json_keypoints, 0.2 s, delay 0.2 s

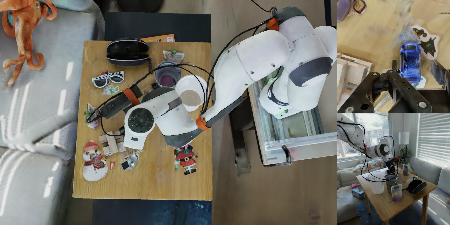R 612 63 25, 10 -19 -98, -90 -44 -1, 57. Camera 528 294 1235, -3 -20 -98, -99 14 0
{"arm": {"points": [599.7, 86.3, 142.5, 646.9, 80.2, 25.8, 577.7, 45.9, 25.2]}}

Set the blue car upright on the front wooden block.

{"arm": {"points": [606.6, 83.5, 137.6, 634.9, 65.6, 21.1, 604.8, 50.2, 21.1]}}
